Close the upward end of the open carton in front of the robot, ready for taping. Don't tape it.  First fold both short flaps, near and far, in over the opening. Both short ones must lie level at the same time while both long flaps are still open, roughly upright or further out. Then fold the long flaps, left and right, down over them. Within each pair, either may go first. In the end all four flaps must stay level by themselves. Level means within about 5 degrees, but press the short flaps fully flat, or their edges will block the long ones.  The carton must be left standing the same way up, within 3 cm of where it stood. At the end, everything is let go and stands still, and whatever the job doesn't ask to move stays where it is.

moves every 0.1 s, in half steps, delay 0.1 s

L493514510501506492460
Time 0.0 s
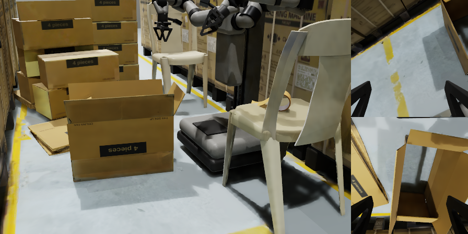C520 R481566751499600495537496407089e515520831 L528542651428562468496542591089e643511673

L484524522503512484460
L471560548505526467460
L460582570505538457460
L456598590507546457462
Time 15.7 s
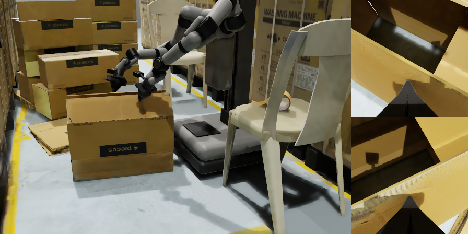C520 R414636716481578440403495524000e495584794 L452635693456581540573507568000e532539645

R509570454 L485574552
R504560469498500504500 L490564535501502503500
R503546482 L491548527
R499532493 L491530516
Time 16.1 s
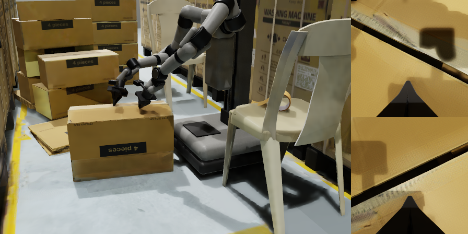C520 R415648708480577440403493524000e496588787 L450648700457581540575508566000e527549651

R501526498 L492522510503500503500
R501516498 L492510508
R501508498 L494504504
R503490503499502502540 L497484501501500503540
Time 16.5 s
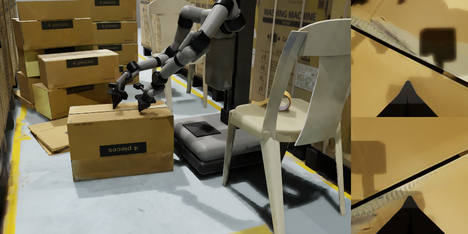C520 R415652707479577440403493524000e496589785 L450652701456580540575508565000e526552652

R503474508501500503540 L500468500501500503540
R509436525504498502540 L516432487499498502540
R514412545505498498540 L523402466497496503540
R521396568504494500540 L541392439495496502540
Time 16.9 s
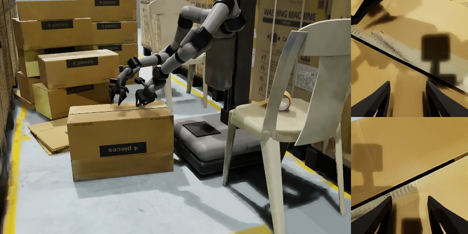C520 R417643709480577439403492522050e496587791 L452642703456579543576507565050e529546649

R525400591506494500533 L552394422493496501533
R531424602509496499516 L562412413493496501516
R538446601508496497505 L563424418496496500505
R534472573507496494500 L550452438
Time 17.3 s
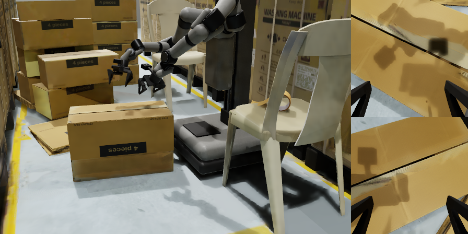C520 R421620724481577440402489517089e498578807 L463623691455580540575509566089e541528640

R524488551506498496500 L528466460
R520500519 L513484486
R511506509 L507494499
R507508503
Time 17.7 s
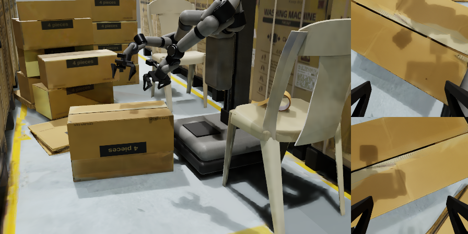C520 R423616732482579441402489516089e501574815 L468617683455580539574509567089e550520638

R506506502
R506506502
R504504502
R504502502
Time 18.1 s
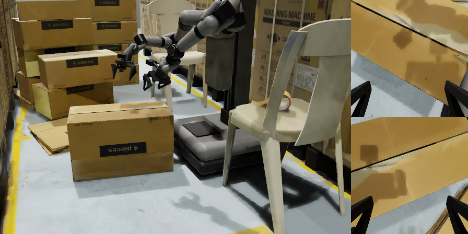C520 R424617732483579441402490516089e501574815 L469617683455580539574509567089e550520638

hold
hold
hold
hold
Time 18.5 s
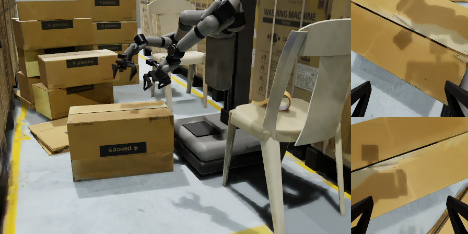C520 R425617732483579441402491516089e502574815 L469617684455580539574509567089e550520638

hold
hold
hold
hold
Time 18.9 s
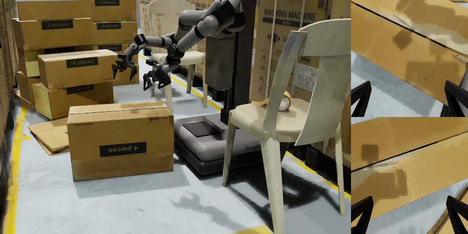C520 R425617733483579441402491516089e502574815 L469617684455580539574509567089e550520638

hold
hold
hold
hold
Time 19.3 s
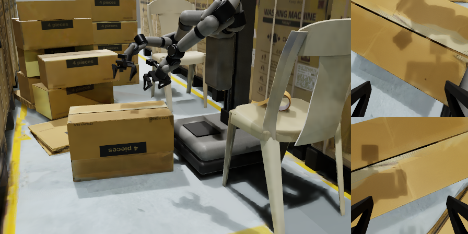C520 R425617733483579441402491516089e502574815 L469617684455580539574509567089e550520638

hold
hold
hold
hold
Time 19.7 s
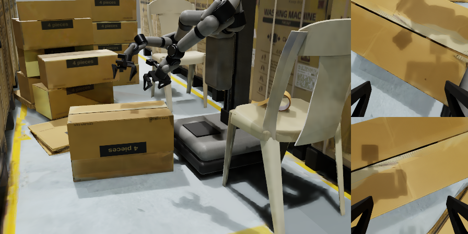C520 R425617733483579441402491516089e502574815 L469617684455580539574509567089e550520638

done
